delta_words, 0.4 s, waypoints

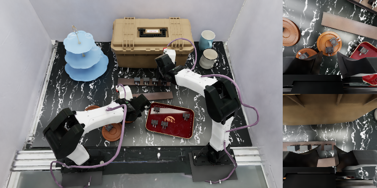R 132 871 612, 4 70 71, 100 -1 -4, 47. L -63 888 388, -17 80 57, 95 -3 31, 54. Camera 946, 0 87 49, 100 0 0

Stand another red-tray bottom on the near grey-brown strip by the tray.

R right 71 up 16 near 139 tipnear 4 cw 6 tipleft 2 close 1 L open 1
